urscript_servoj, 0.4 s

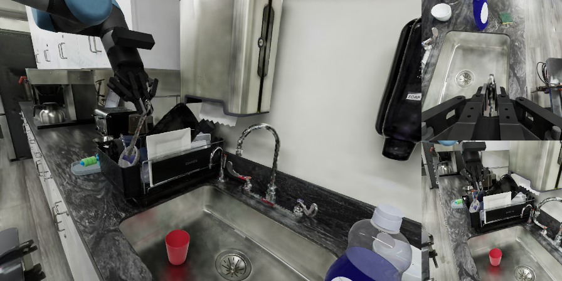R joints -178 -92 102 -101 -125 88, 477 13 356, 4 -57 -82, -100 -8 0, 10. Camera 244 -462 434, 67 69 -29, 72 -69 4
servoj([-3.1001, -1.5985, 1.7820, -1.7711, -2.1813, 1.5282])
rq_move(225)

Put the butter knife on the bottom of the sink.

servoj([-3.1691, -1.6268, 1.7695, -1.7882, -2.1783, 1.4431])
rq_move(255)
